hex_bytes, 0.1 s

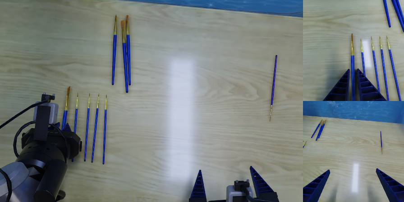R 153 848 -16, -5 57 82, 100 -1 7, 103. L -207 944 90, 4 83 56, 100 1 -9, 18. Camera 971, 0 99 15, 100 0 0

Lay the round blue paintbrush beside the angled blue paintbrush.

8008008008008008000009398A582F8008027DCD2B
